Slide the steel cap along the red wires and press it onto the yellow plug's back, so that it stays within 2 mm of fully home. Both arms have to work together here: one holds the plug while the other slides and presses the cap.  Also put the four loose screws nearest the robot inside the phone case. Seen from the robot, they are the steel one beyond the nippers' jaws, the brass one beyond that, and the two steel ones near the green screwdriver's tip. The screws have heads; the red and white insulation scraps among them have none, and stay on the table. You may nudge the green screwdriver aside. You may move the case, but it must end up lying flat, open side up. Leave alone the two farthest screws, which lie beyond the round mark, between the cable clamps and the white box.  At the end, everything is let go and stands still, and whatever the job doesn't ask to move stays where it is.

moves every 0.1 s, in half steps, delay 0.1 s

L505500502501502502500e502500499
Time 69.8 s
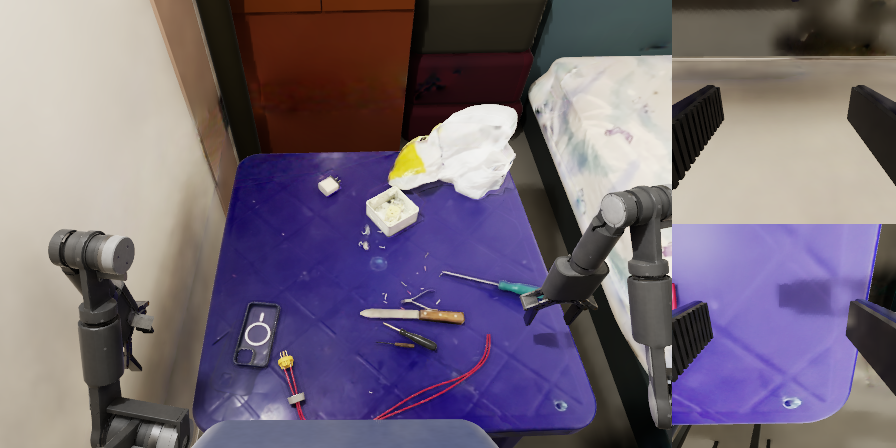C552 R602724355498600493600502500075e626690304 L395722343499600495498495400074e402702300

R503496501 L517500504502512506500e505502496
R503496501 L536502509504524509500e511504491
L558504508505534513500e519506488
L579506508508542514500e524508484
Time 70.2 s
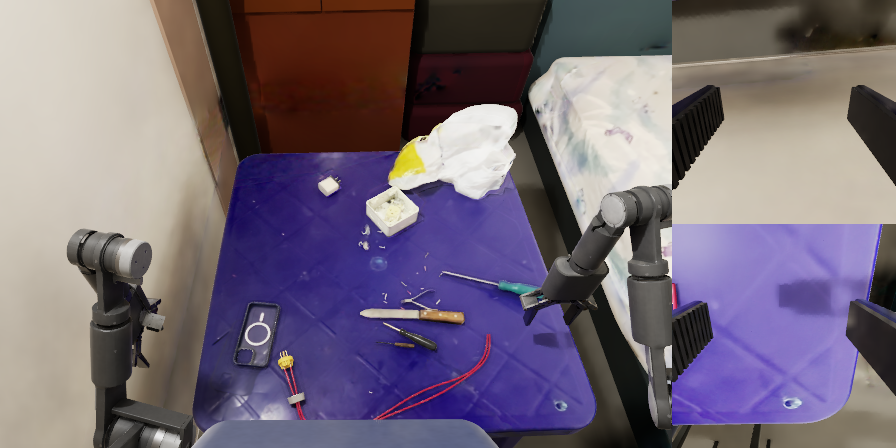C552 R601724355498600493600502500075e626690304 L400722345494600498487497401074e404702300

L601510503509550516500e528508480
L619512494509556516500e534508477
L633514481509562516500e539508473
L642518467510564513500e540508470
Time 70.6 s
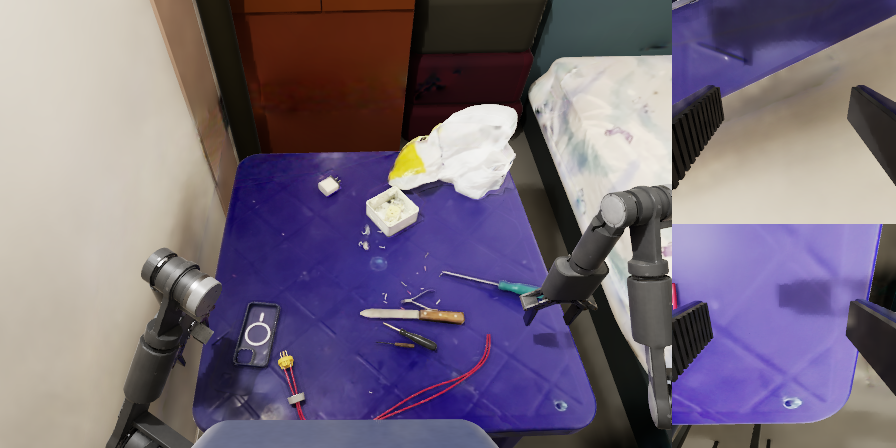C552 R601724355498600493600502500075e626690304 L422724346485598509452501412074e410703296

L647520452508564510500e539508469
L643520438506562508500e540506470
L634518431505558507500e538504471
L615516428504550505500e534504473
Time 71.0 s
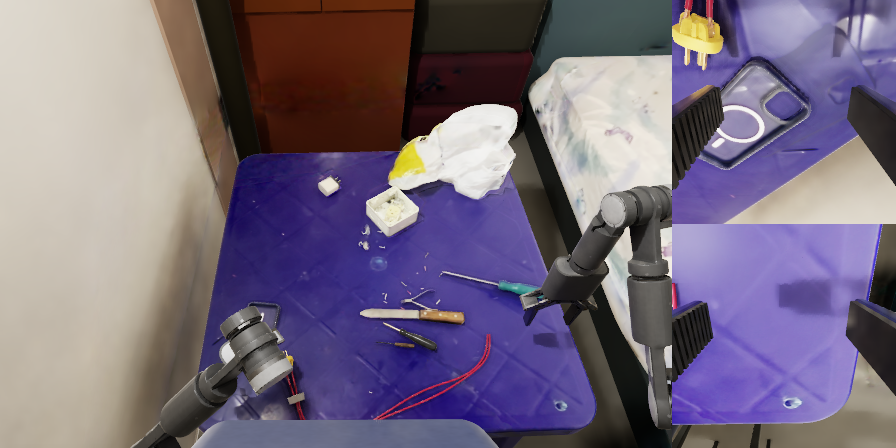C552 R601724355498600493600502500075e626690304 L452728336485596522419501442074e418705290

L593514433503542503500e529504475
L570512445501532502500e520504481
L540508466501520502500e512502488
L514502486501508502500e504502494
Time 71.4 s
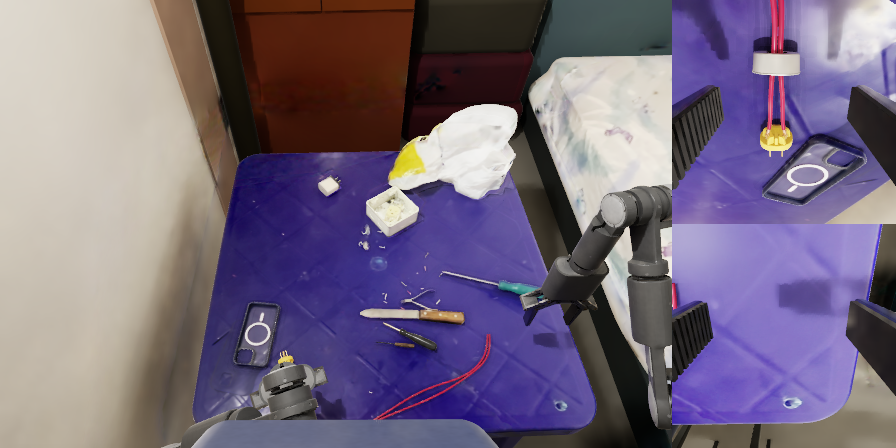C552 R601724355498600493600502500075e626690304 L470730324491596527406501466074e423705286

L500502496
hold
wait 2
R485504506499498503500e493500503
R443512519499494509500e473500513
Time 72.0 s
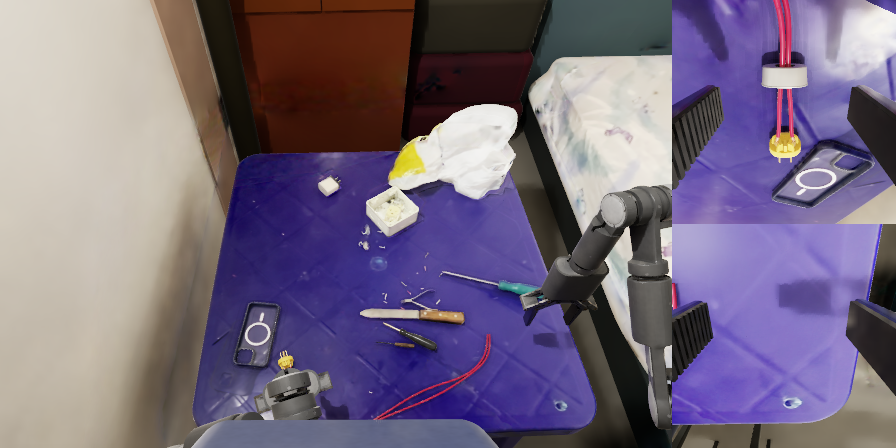C552 R601724356498600493600502500075e625690304 L472730323491596528405501468074e424705286

R385518535499490518500e448498526
R327522542496486526500e420492538
R280520540494480528500e398484547
R243512529494478528500e382474549
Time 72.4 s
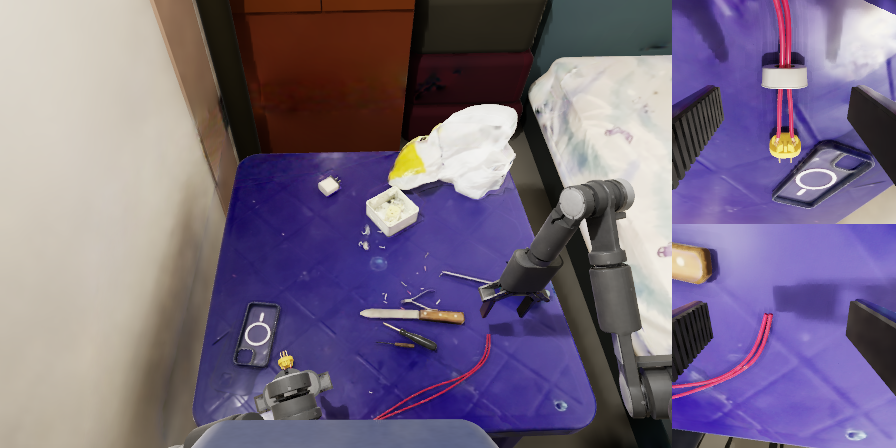C552 R574729363485598491598516507075e614689310 L472730323491596528405500468074e424705286

R220502510494478526500e369462550
R213496487492476523500e362452544
R222492467494478518500e363442535
R245488450496482512500e370438526
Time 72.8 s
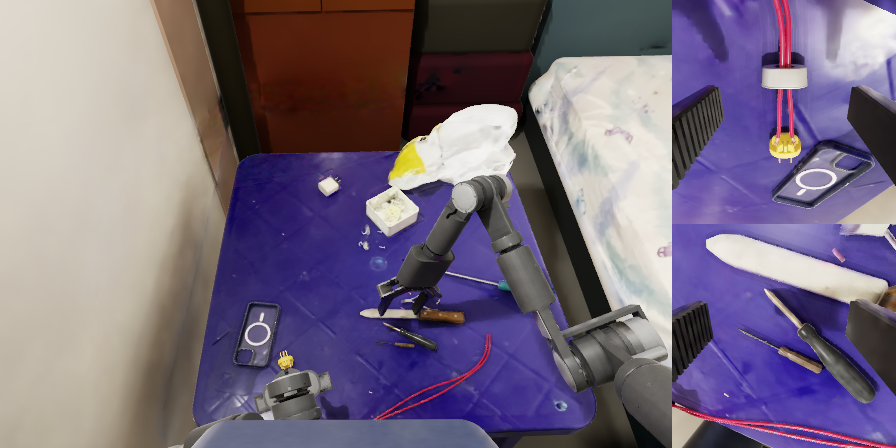C552 R518730364469594483592534520075e588682318 L472730323491596528405500468074e424705286

R280492440499484507500e381436515
R317496440499486503500e393438508
R359498448502490499500e411446500
R401498461504494498500e436460496
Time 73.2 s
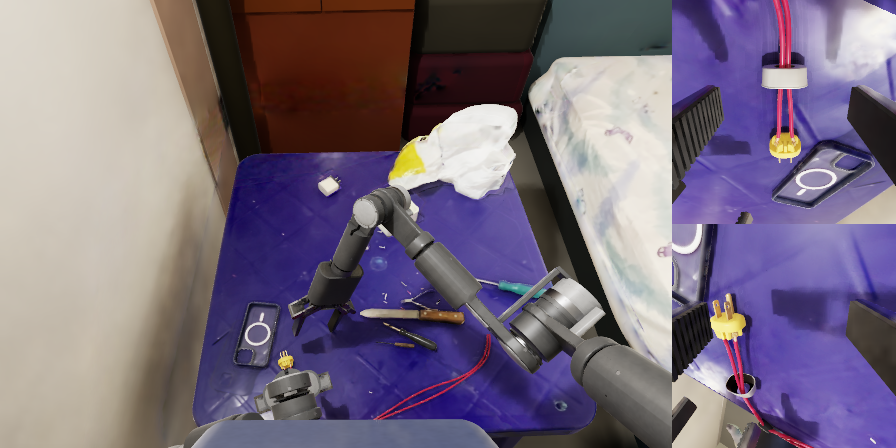C552 R475730353466592479588539527075e566670322 L472730323491596528405500468074e424705286

R444500476e464476498
R479500491e487490499
R495498498
hold
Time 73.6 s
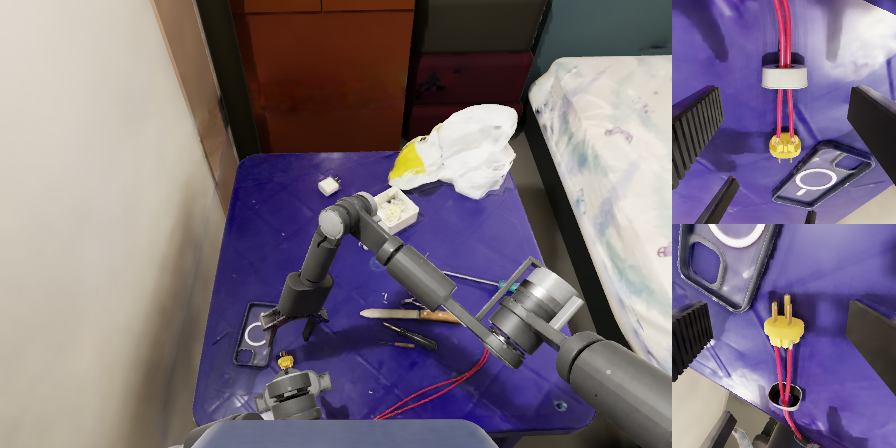C552 R465730349467592479588538530075e558665321 L472730323491596528405500468074e424705286

hold
hold
R498510496501500497460 L501510497500500500477
R497520493502500495460 L502520495500500500477
R494524492502500495465 L500526496500500500483
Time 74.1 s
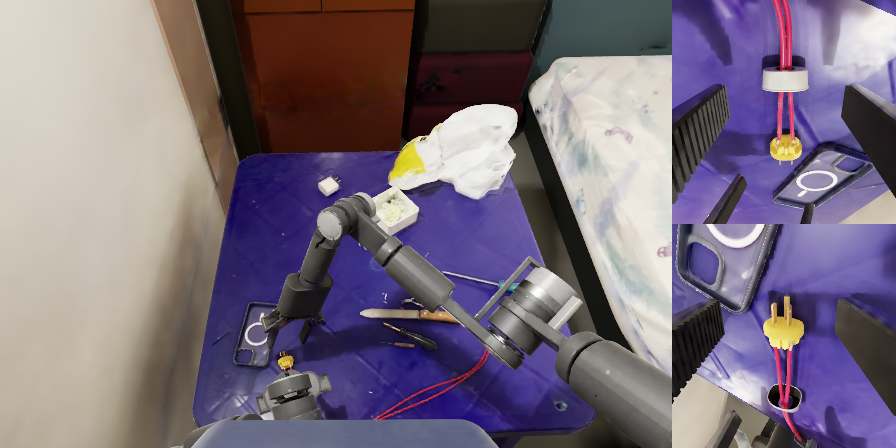C552 R465731349468593480588537530055e558665321 L472731323491596528405501469059e423706285

R492524492501500497485 L499526498
R492522492 L499524498
R492522492 L497524499
R495518493e502494504 L497518499
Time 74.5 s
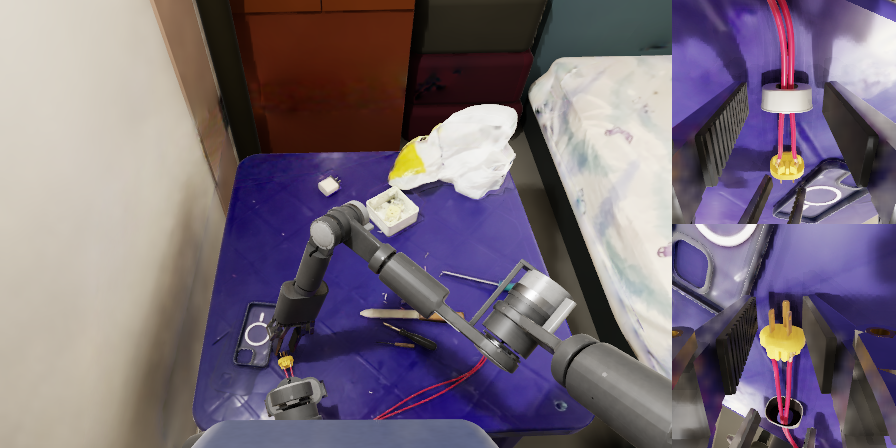C552 R463735348470593481589535530028e556665320 L472736323492596528405501469047e421707283

R496512495e505492507 L497514499
R503508503501500497472 L500506500500500500460
R501502502500500500472 L500502500500500500460
R500500500500500500483 L500500500500500500463
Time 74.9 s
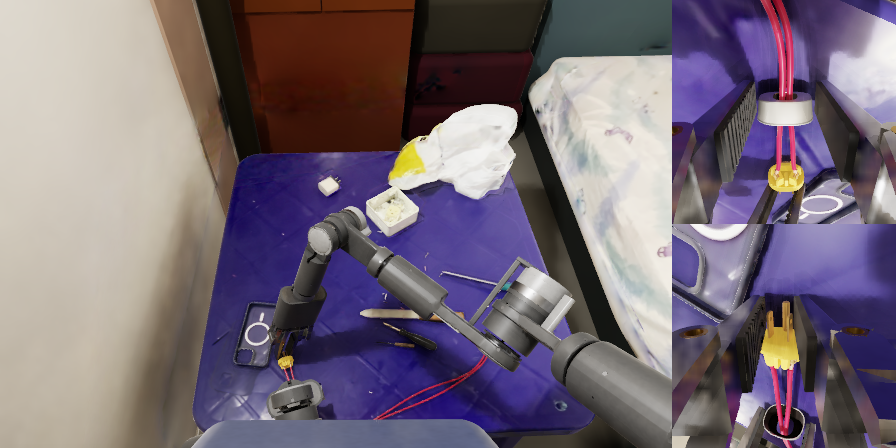C552 R463738347470593481589535530016e556665320 L472739322492596528405501469036e419708283

R502500499500500500487 L498500501500500500467
R499500498500500500487 L500500500500500500467
R500500500500500500487 L500500500500500500467
R500496500 L497496508493500499490
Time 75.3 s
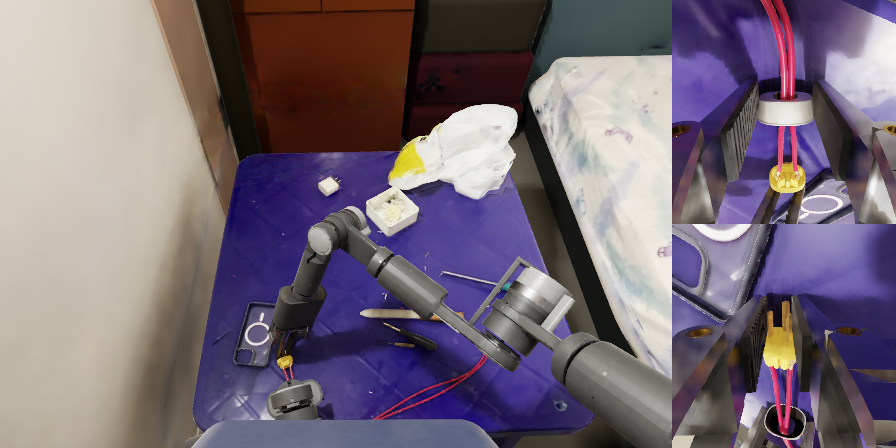C552 R462737347470593481589535530015e556665320 L472739323492596528405501469034e419708283

R500492500 L494490516487500495490
R500494500 L496490512492498497490
R500494500 L495494515495498498490e495490524
R500494500 L496496517492500497490e490490528
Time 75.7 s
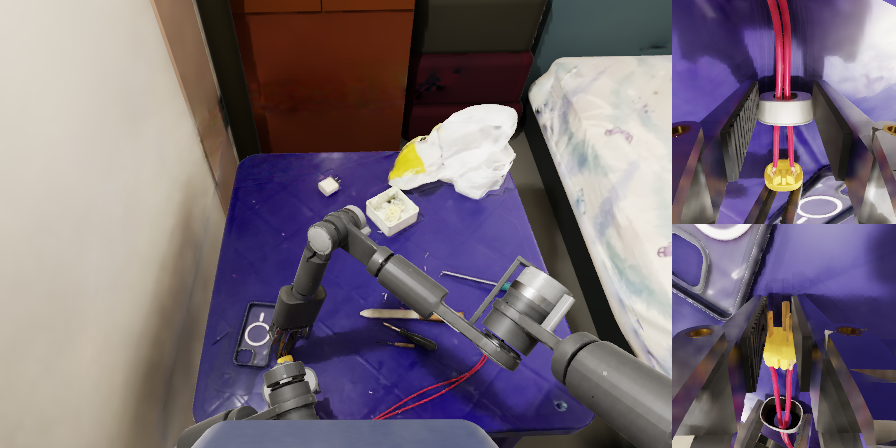C552 R463737347470593481589535530015e556664320 L471738324493597521405501468034e419707285

R500494500 L492494523
L494496518495500498490
L495500515493500499490
Re506490508 L495500515
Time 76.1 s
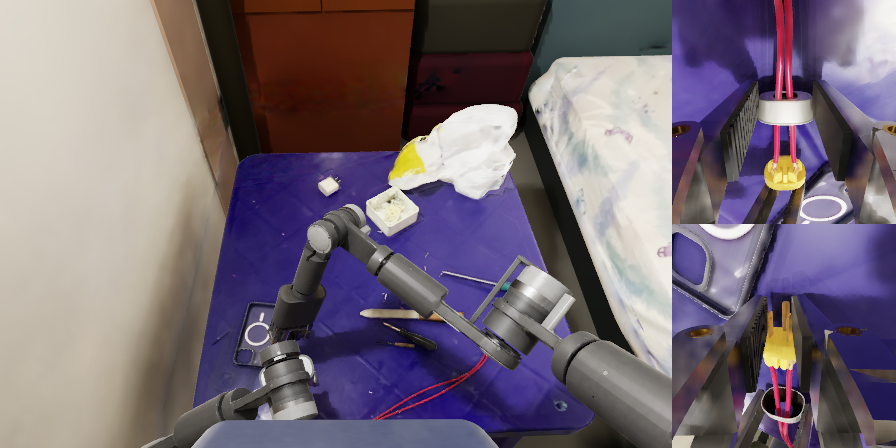C552 R463736347470593481589535530015e556664320 L470737327495598517405500468034e418705289

Re508490508 L495498515497500499490e488492522
L496498512495500498490e484490524
L493498514
L495498513497500499490
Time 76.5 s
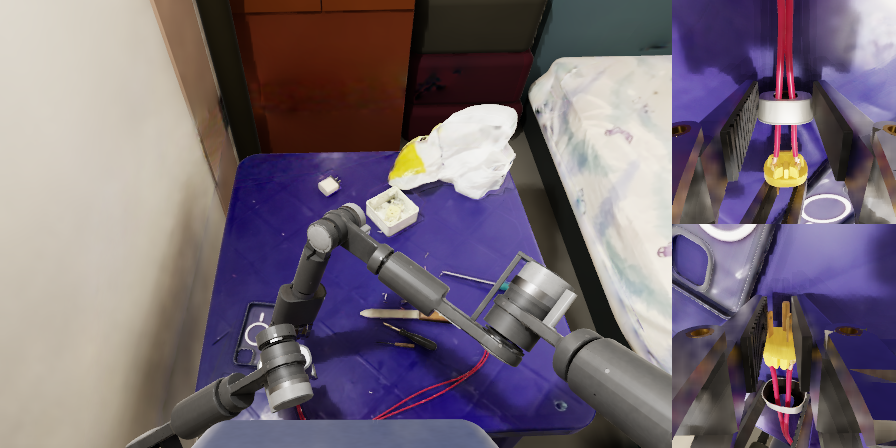C552 R463736347470593481589535530015e557663321 L470737330496599513405500468034e417704292

L498500510
L498498510497500499490
L497498508e488492518
L498500505e486492519
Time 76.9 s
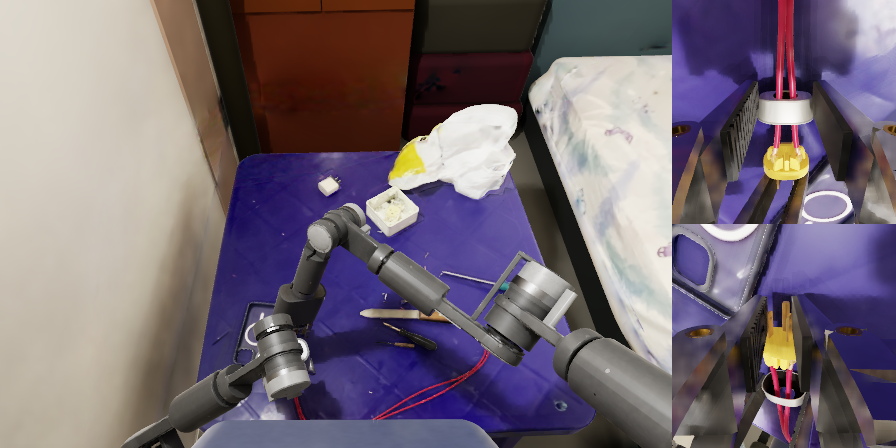C552 R462736347470593481589535530015e557663321 L469737331497599511405500468034e416703294

L495500509498500501490
Re505490507 L497500508
Re505490507 L499498507
L500498504499500498490
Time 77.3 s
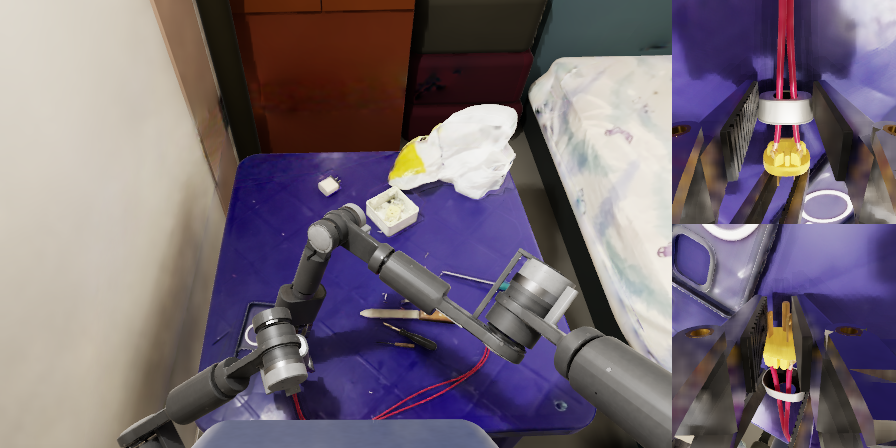C552 R463736347470593481589535530015e557662322 L469737332497599510405500468034e414702297

L498498505e486492514
L498500505497500499490e485490517
L494500507
L496498506
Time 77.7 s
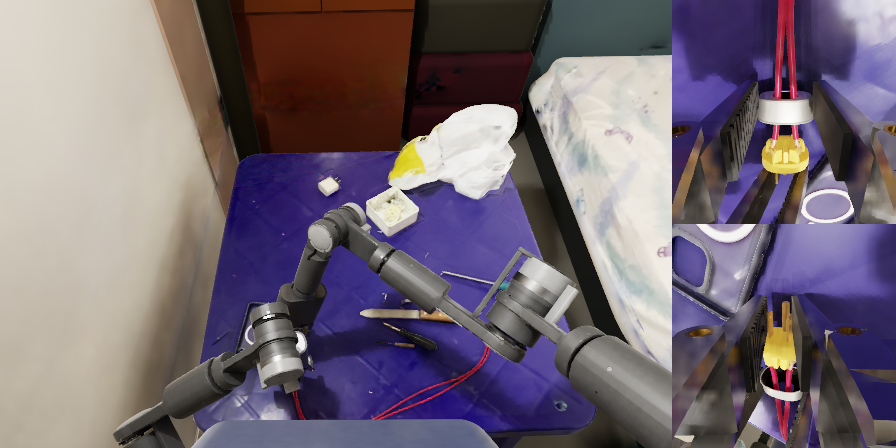C552 R463736347470593481589535530015e558662322 L469737333498600509405501469034e412701299

L498500505497500499490
L498500505
L499500507
L498500505e489490515
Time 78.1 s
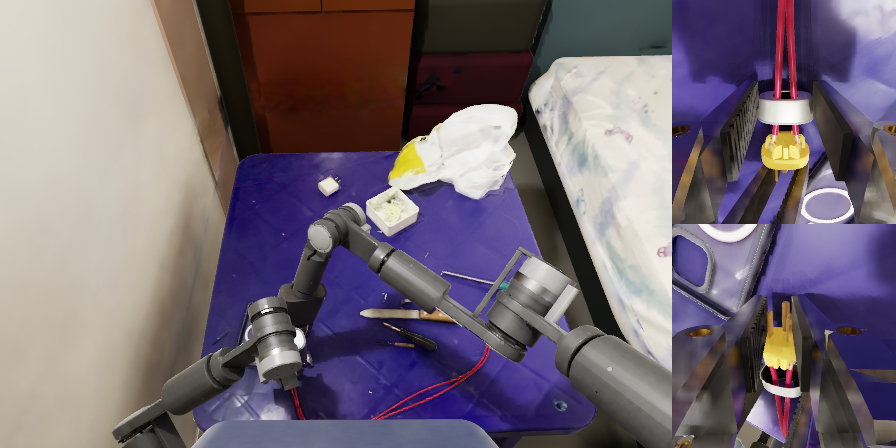C552 R463736347470593481589535530015e558662322 L468737334498600507405501468034e412700300

Le488492514
L495498504
hold
hold
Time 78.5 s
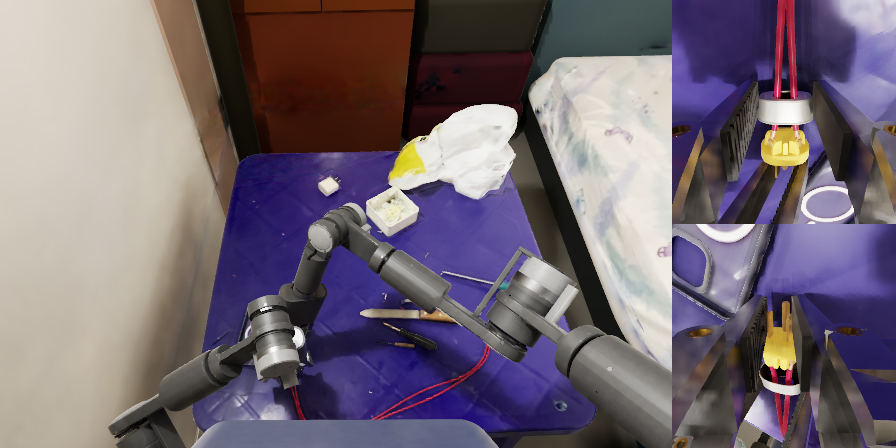C552 R463736347470593481589535530015e558662322 L468737335498600507405501468034e410699301

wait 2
L499498507498502496490
L496496512498504494490
L493496514500502496490
L495498515
L496500510502502499490
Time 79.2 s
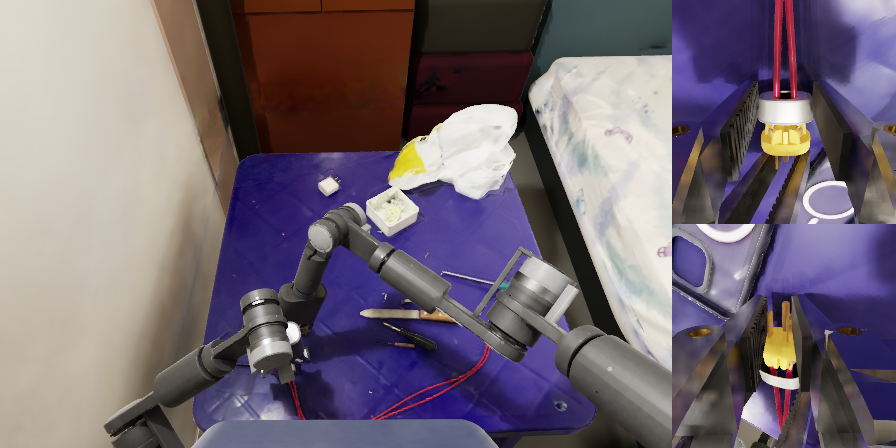C552 R463736347470593481589535530015e558662322 L467737337501600507405503470034e408699302

L497500508
L496500510503500501490
L496500510
L495500509503500501490e489492511
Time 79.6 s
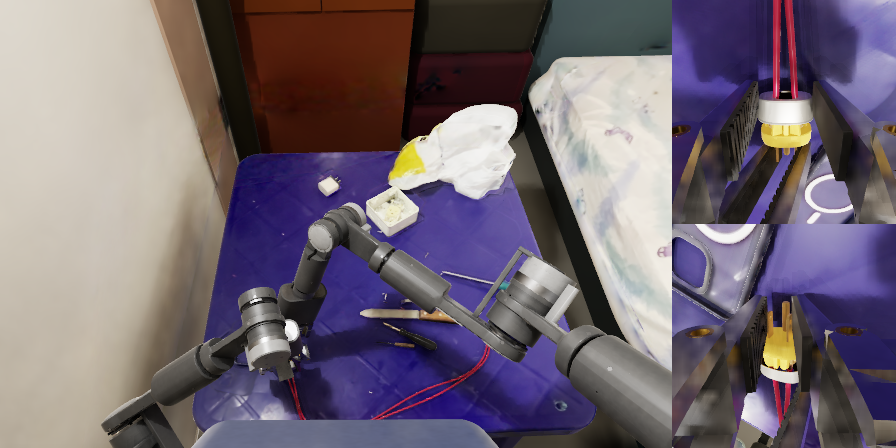C552 R463736348470593481589535530015e558662322 L467737338502600508404504471034e407698303

L496500510504500500490e488492512
L494498511
L495500509503498501490
L497500508
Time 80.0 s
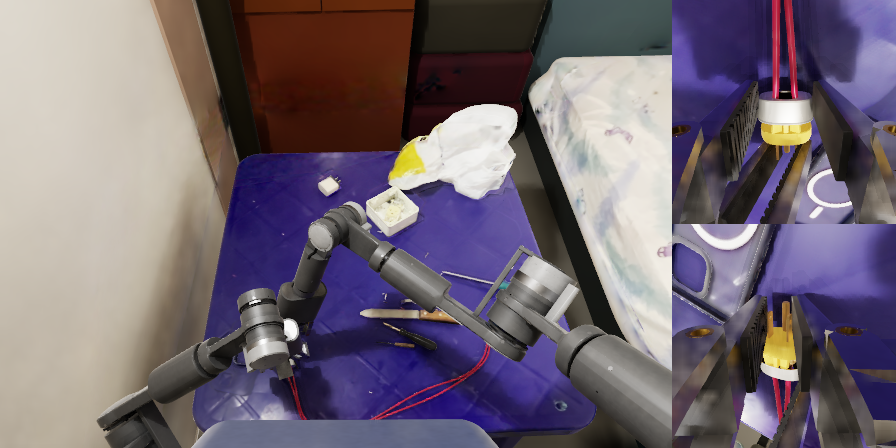C552 R463736348470594482589535530015e558661322 L467737339502600510404504472034e405698304

L497500508503500501490
L495500509
L495500509
L495498509503498501490
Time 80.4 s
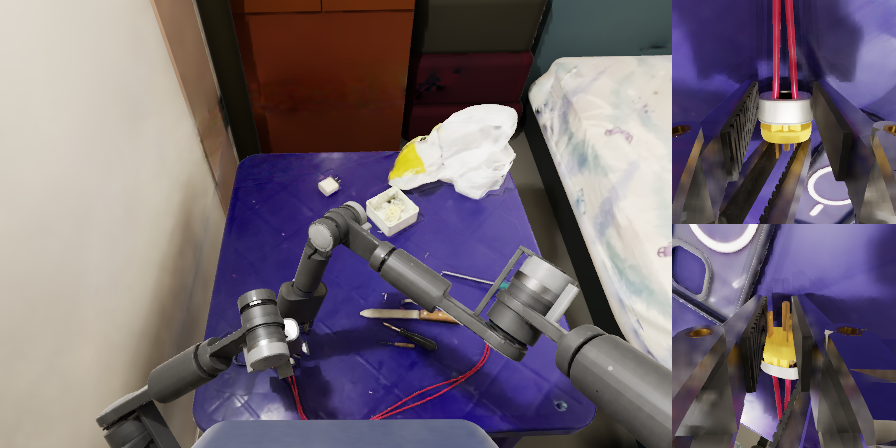C552 R463736349470594482589534530015e558661323 L467737340502599511404505472034e405697304

L495498509
L497500508
R498500496 L497500508503500501490
R498500496 L495500509
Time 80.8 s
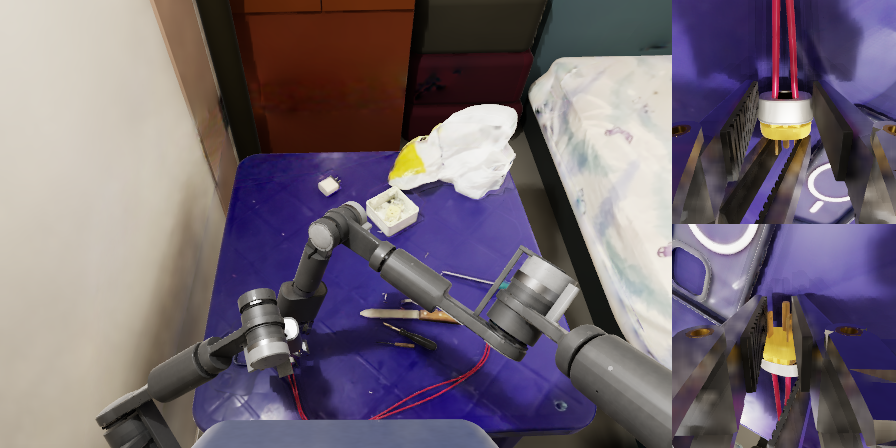C552 R463736349470594482589534530015e558661323 L467737341501599511404504472034e405697304

R500500496 L495500509
R500500496 L495500509503498503490
R498498496 L495498509
R500498494 L495498509
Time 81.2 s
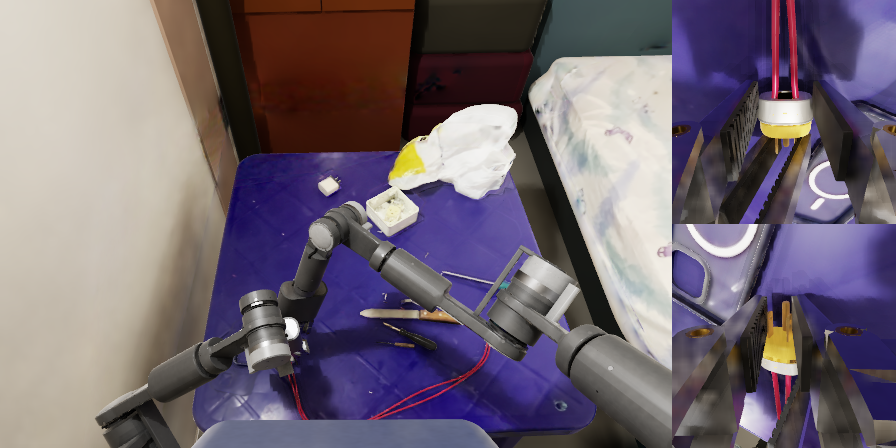C552 R463736350470594483589534530015e558661323 L467737342501599513404504472034e405697305

R500500494 L496500506
R498500496 L496500506
R500500494 L496498506
R500500494 L496498506
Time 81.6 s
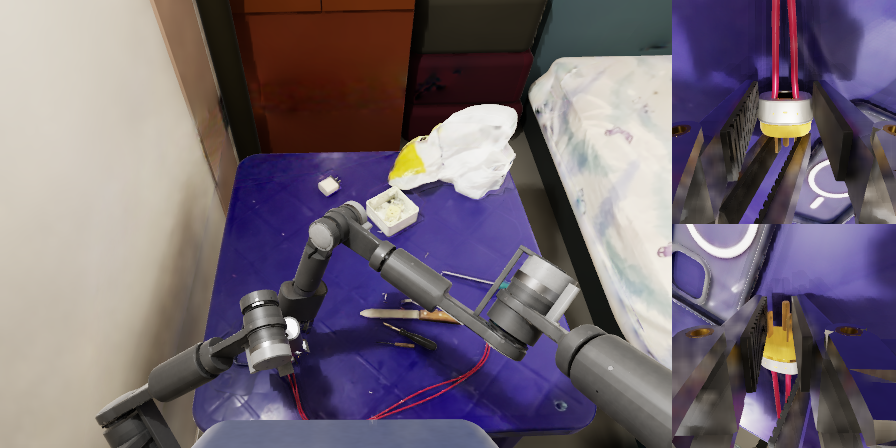C552 R463736350470594483589534530015e558661323 L466737342500599513404504471034e405697305

R500500496 L496500506
R500498494 L497500503
R500500494 L497498503
R498500494 L496498506
R500500494 L496500506
R500500494 L495500504
R500500494 L495500504
R500500494 L496498506
R500500494 L496498506
R498502496 L498502501
R500504496 L500504496
R500504494 L500504494
R500504494 L501504491
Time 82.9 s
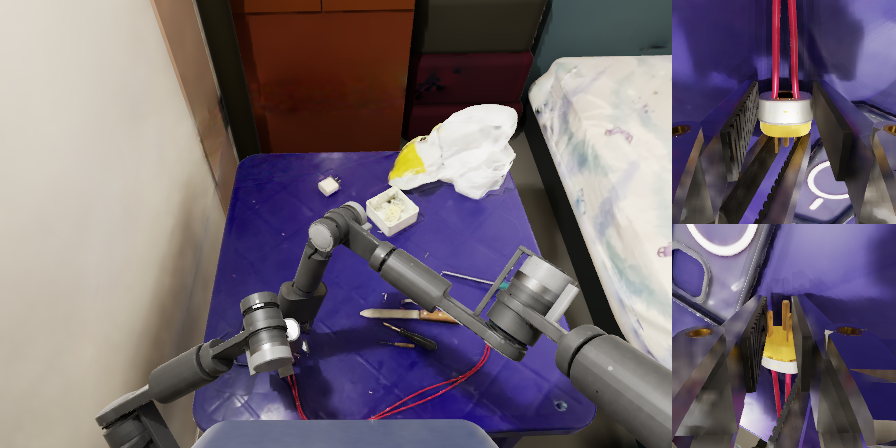C552 R463736349470594482589534530015e558661322 L466737342500599513404504471034e405697304

R498504496 L501506491
R498506496 L501506491
R499502498500500500514 L500502496500500500515
R499500498500500500512 L499502498500500500515
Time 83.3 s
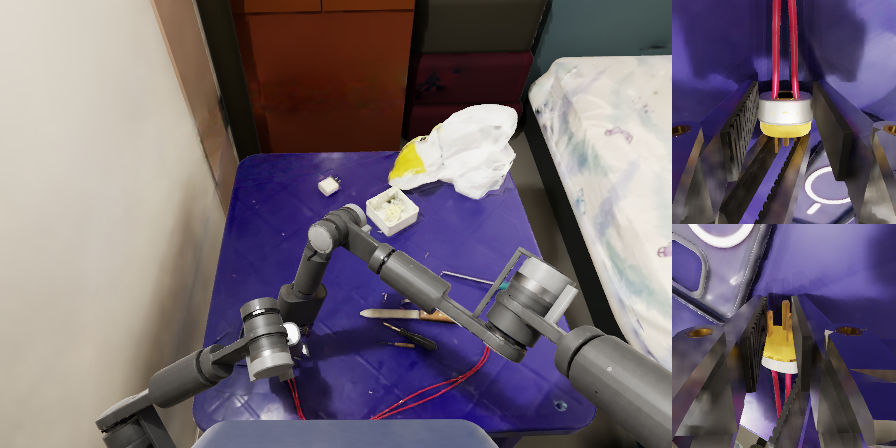C552 R463737348470594481589535530015e558662322 L466738340500599514404504471035e405698303

R500500500500500500510 L500500500500500500514
L500500500500500500507
hold
hold
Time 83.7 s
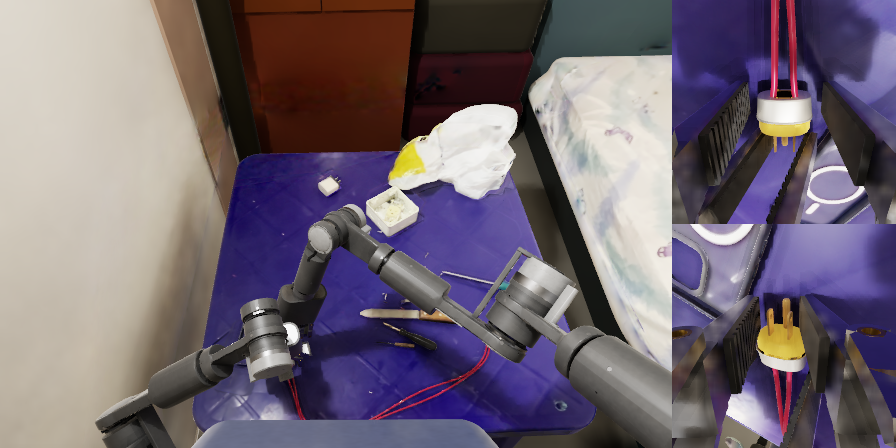C552 R463737348470593481589535530024e558662322 L466738340500599514405504471046e405698303

hold
R503492501 L500488500
R506482504 L502478499
R506476504 L503474497
R508476508 L505474491
R507476506500500500540 L506476489
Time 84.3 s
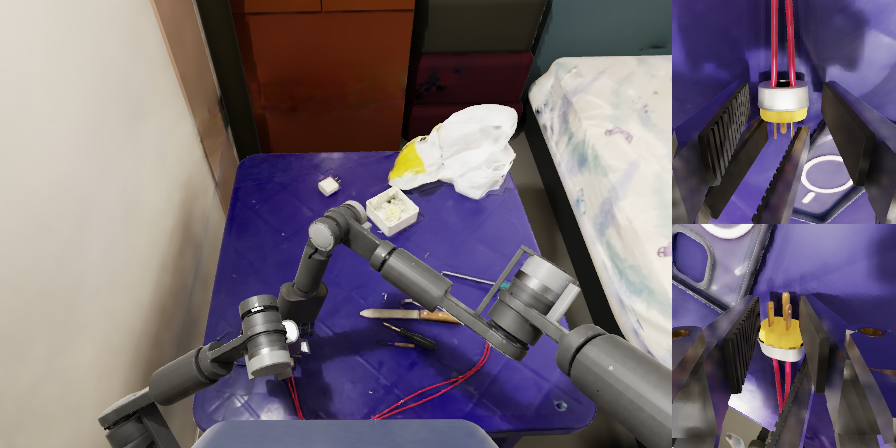C552 R464734347470593481589535530024e559661323 L466734340499599514405503470046e406697304

R504476505500502500540 L508476488
R502474504500502500539e507480512 L506476489
R502474504500500500520e507478512 L506476489
R504486505502498499509 L506486493
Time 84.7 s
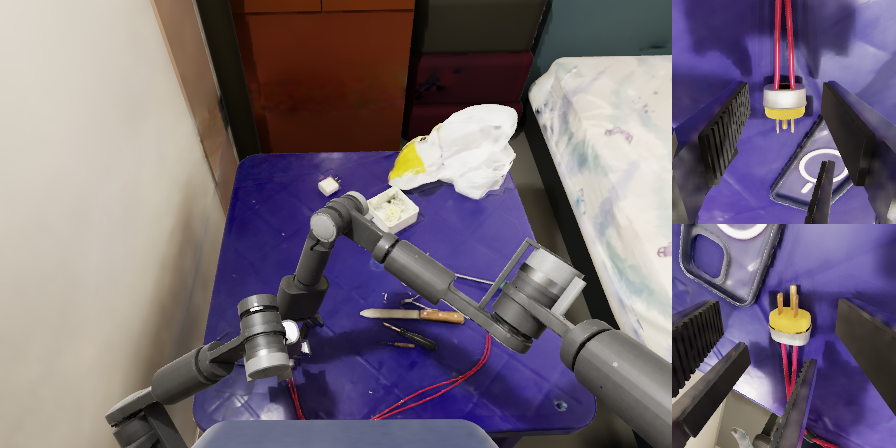C552 R464728347470593480589535530069e560659325 L466730337499599514405503470046e409697305

R502496504 L504496498
hold
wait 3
R527506534502514495500e513498505
R605524623505546481500e543494519
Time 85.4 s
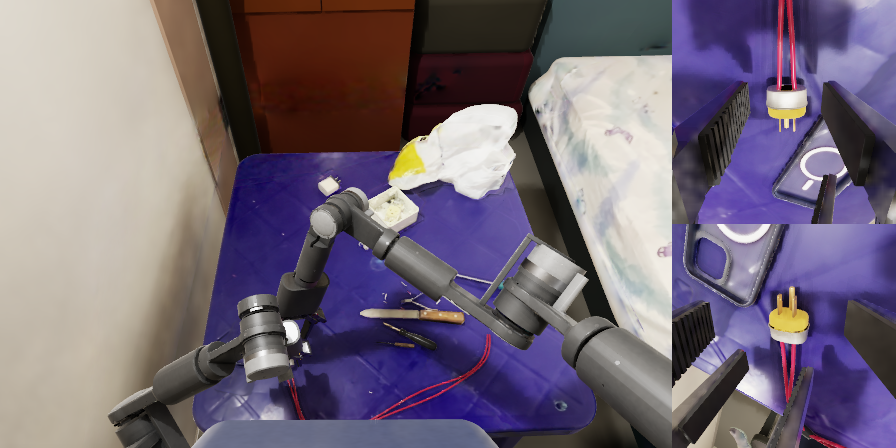C552 R465728349470594481590534529074e561657326 L467728337499599514405503470046e410696305

R708538712508580468500e577484533
R651522645505556481500e558488524
R696514648505564476500e566484524
R782508682508592466500e585474527
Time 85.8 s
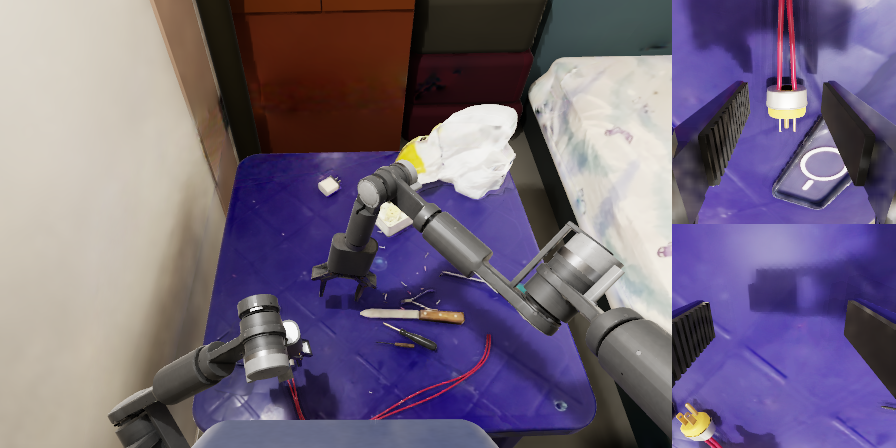C552 R498734381483598496598517487074e573655330 L467728337499599514405503470046e410696305

R702502620505560481500e567482520
R662494577505548485500e555484512
R647494562505546485500e543484510
R587494533503524492500e530492505
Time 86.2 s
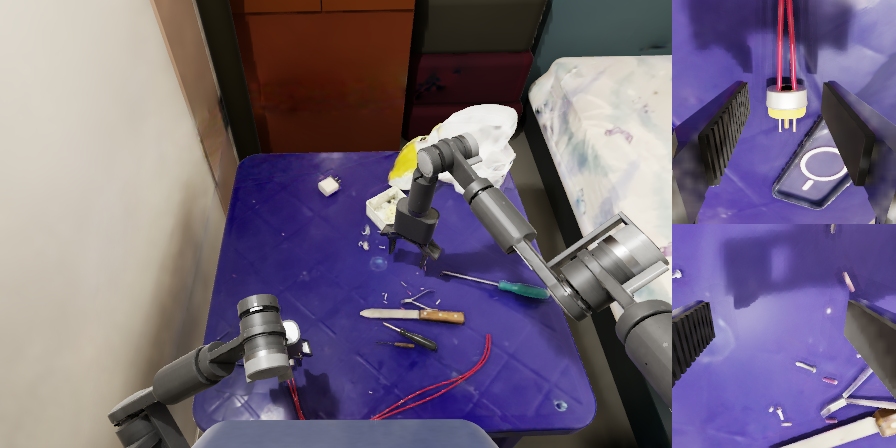C552 R540734405500600504583503445074e584652334 L467728337499599514405503470046e410696305

R518498508
hold
hold
hold
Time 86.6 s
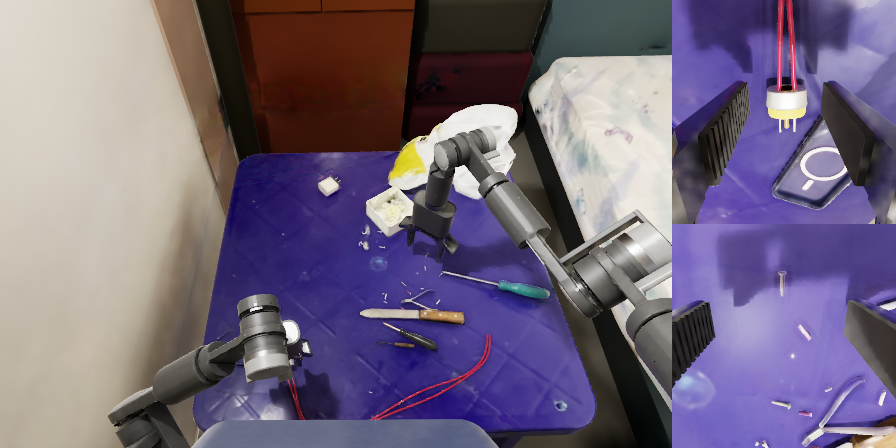C552 R546734408502600505579502439074e587651334 L467728337499599514405503470046e410696305

hold
L489494509502494499500e499502498
L455482532504476500500e493506494
L408468554506454500500e487510490
L364462559508436499500e482516484
L332466544506424500500e479520481
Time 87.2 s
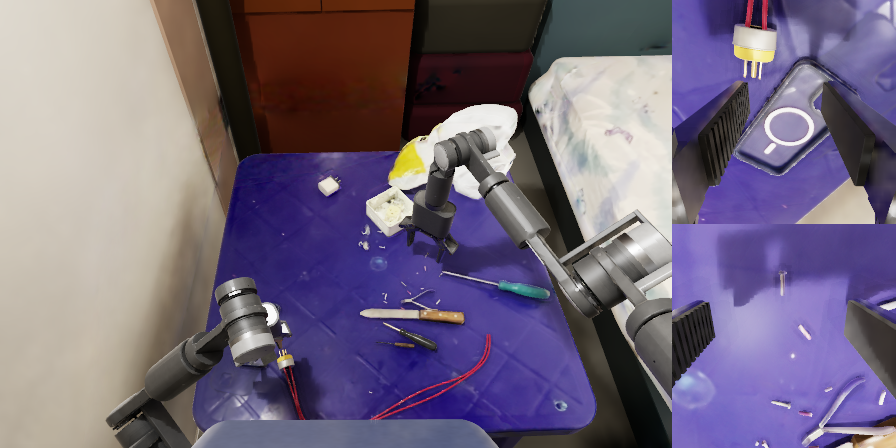C552 R546734408502600505579502439074e587651334 L453723345495598518414505449046e409698304

L315476514500418500500e480520478
L319486482496416500500e482520477
L346496458491424499500e484518478
L386502450491440499500e489514483
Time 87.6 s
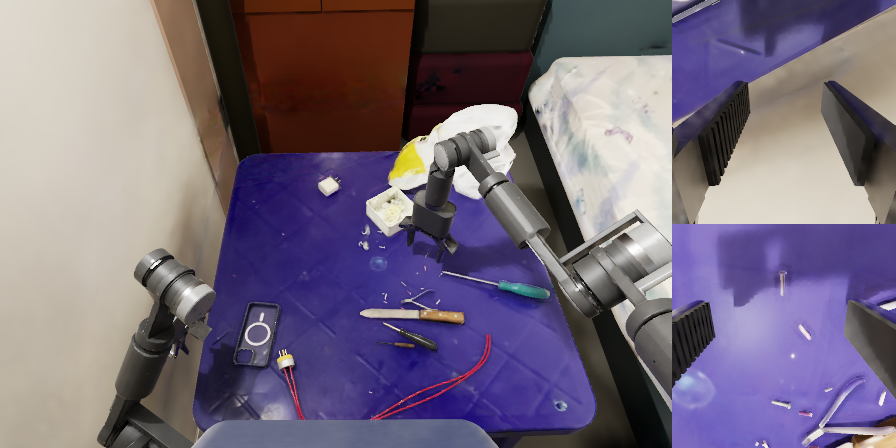C552 R546734408502600505579502439074e587651334 L416718346485598511458504409046e405701300

L433504463494464500500e493510488
L474502485497486499500e496504495
L495500498
hold
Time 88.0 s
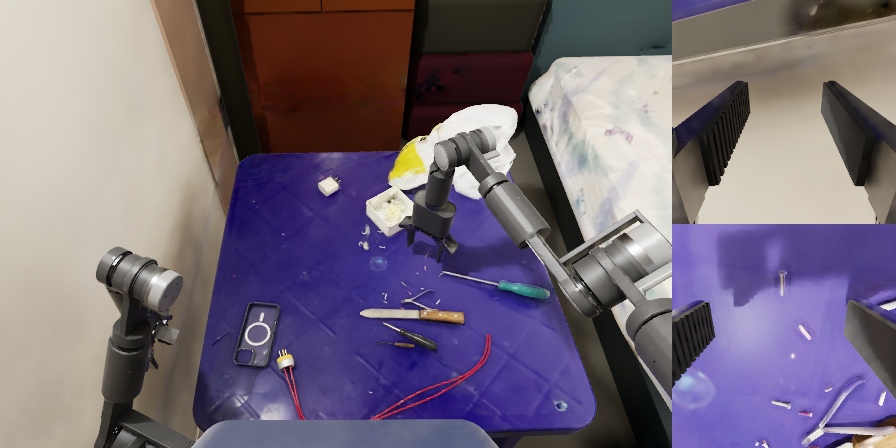C552 R546734408502600505579502439074e587651335 L403719340484599504479501402046e404703298

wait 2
R504506505
R508512508499500503500
R507512506
R507512506
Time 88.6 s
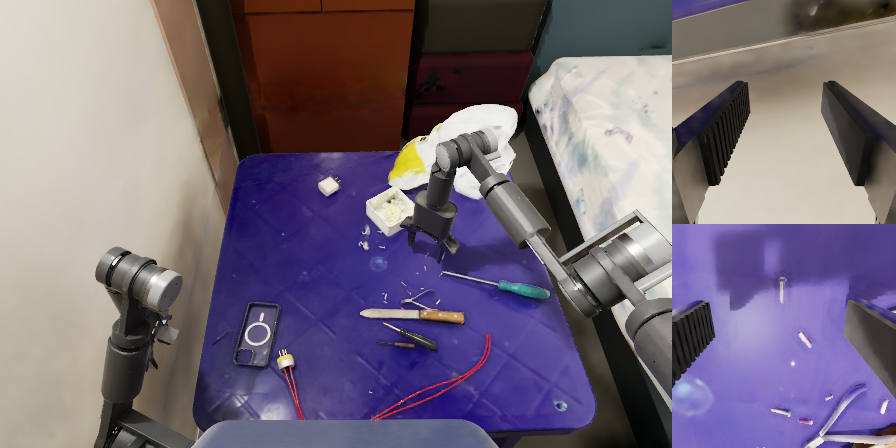C552 R547735409501600505580502439074e587651335 L403719340484599504480501402046e404703298

R505512507
R505510507501502502500
R505508507
R504510505
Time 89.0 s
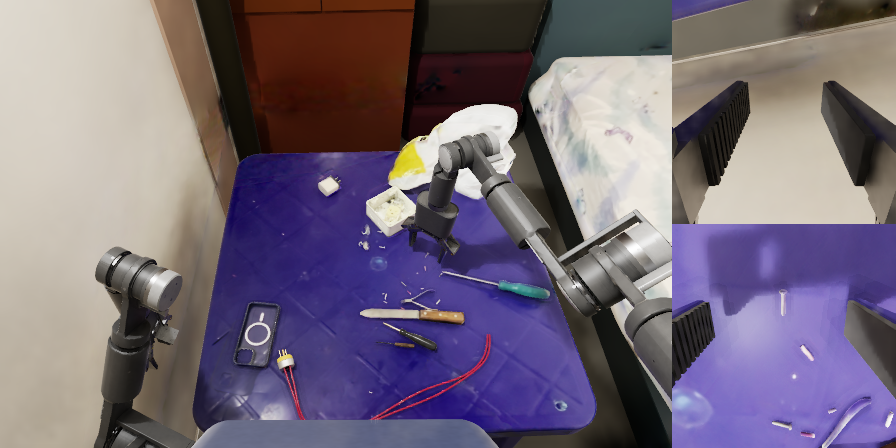C552 R548737410500600506579503439074e587650335 L403719340484599504480501402046e404703298

R503510503
R503508503
R503506503498500501500
R502506504
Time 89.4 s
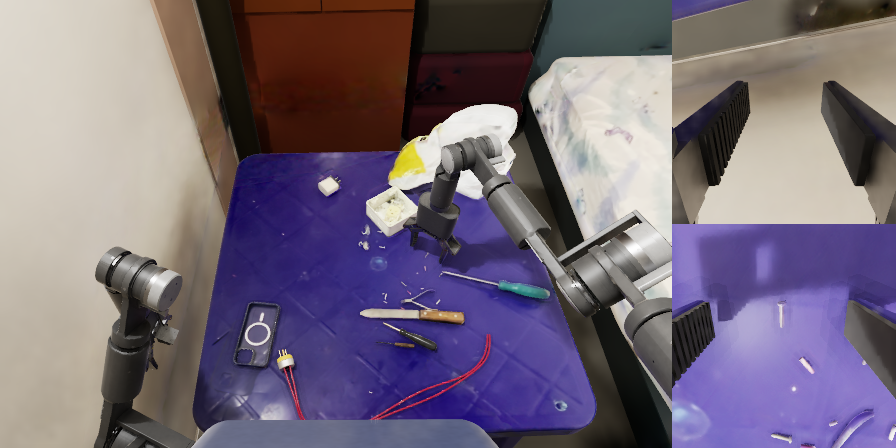C552 R549740411500600505579503439074e586650335 L403719340484599504480501402046e404703298

R501504502
R501502502
R501504502
R500504500
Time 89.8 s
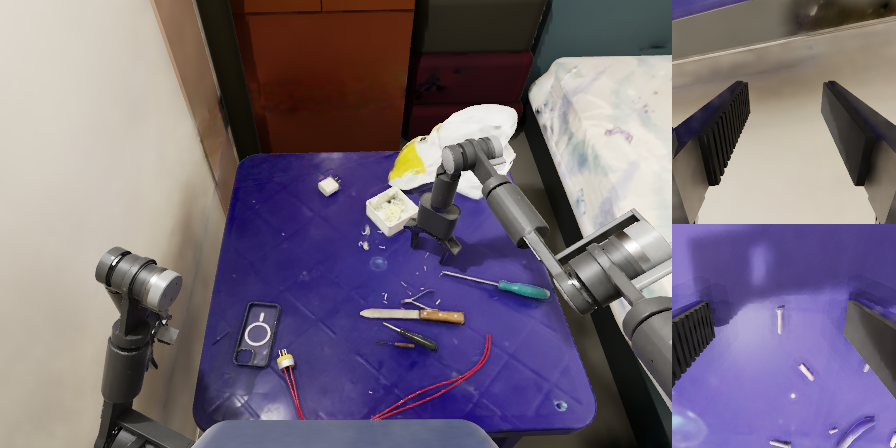C552 R550741412500600505579503439074e585649335 L403719340484599504480501402046e404703298

R500504500
R500506500
R500506500
R500504500
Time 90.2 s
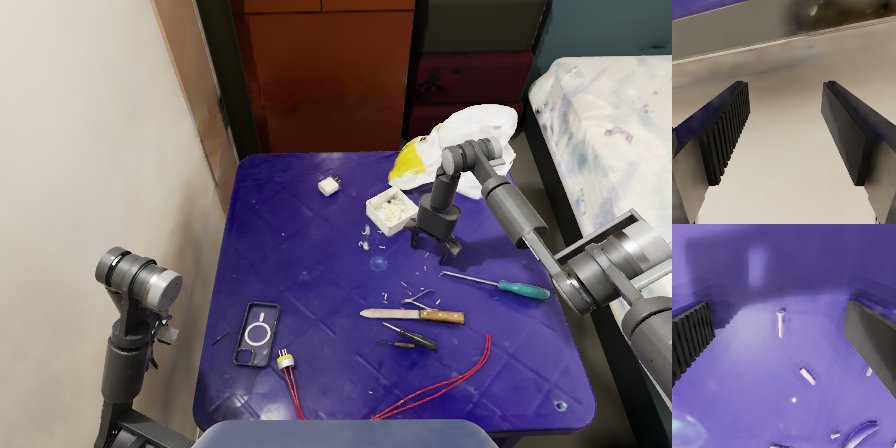C552 R549741412500600505579503439074e585649335 L403719340484599504480501402046e404703298

R500504500
R500504500
R500504500
R500506500
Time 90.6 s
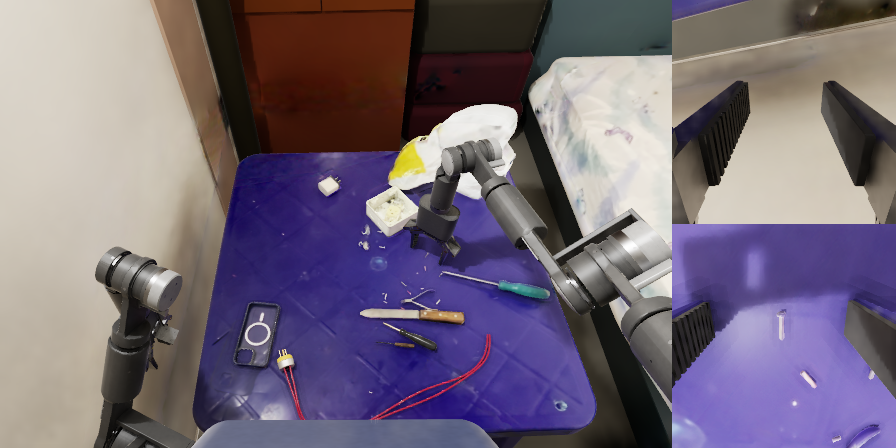C552 R550742412500600505579503439074e584649335 L403719340484599504480501402046e404703298

R500506500
R500502500501500502495
R500500500500500500495
R502502499500502500495
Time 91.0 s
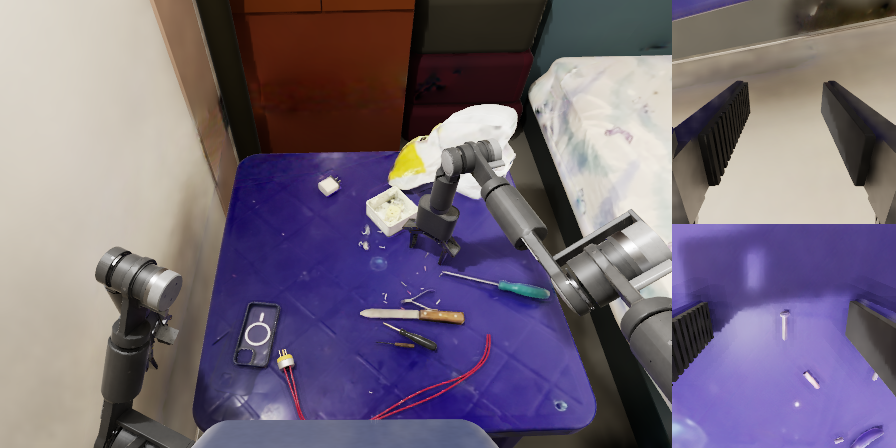C552 R549742412499600505579504439074e584649335 L403719340484599504480501402046e404703298

R499500498500500500495
R502502499500500500495
R500502500500500500495
R500502500500500500509
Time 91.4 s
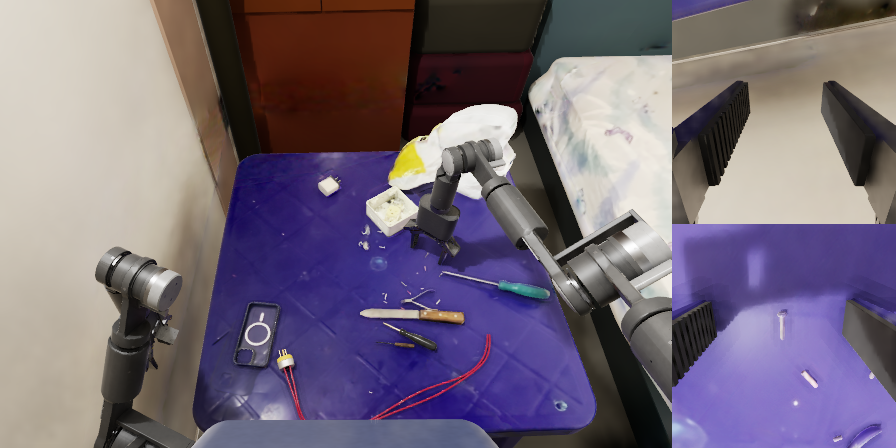C552 R549742412499600505578504438072e585649335 L403719340484599504480501402046e404703298

hold
hold
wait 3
R500490500500500500514
R500478500
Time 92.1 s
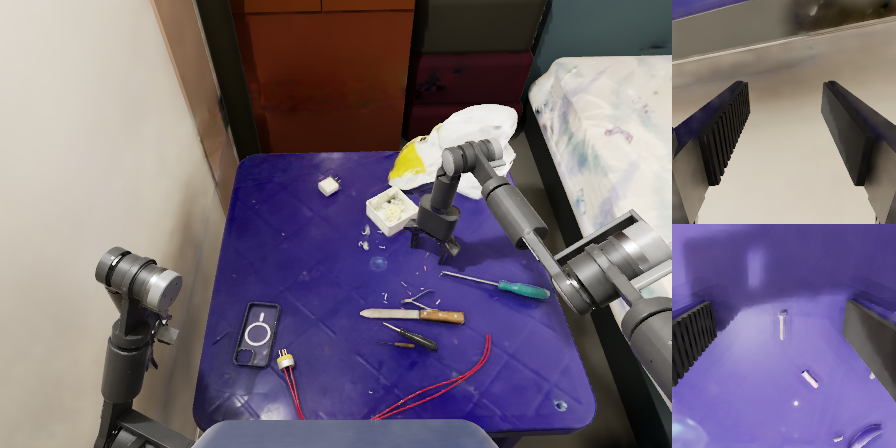C552 R549742412499600505578504438072e585649335 L403719340484599504480501402046e404703298

R500478500
R503490501500500500460
R501498502500500500460
R501498502500500500460
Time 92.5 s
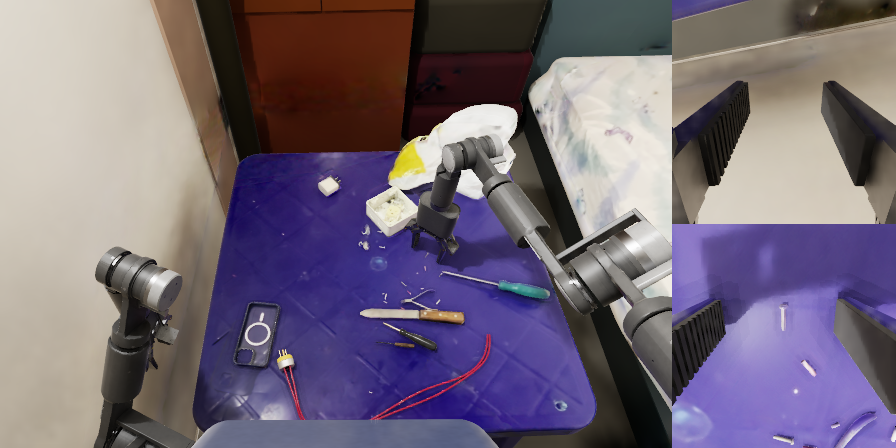C552 R549740412499600505578503438054e585649335 L403719340484599504480501402046e404703298

R500498500500500500460
R502496504500500500476
R503496497500500500492
R500498500
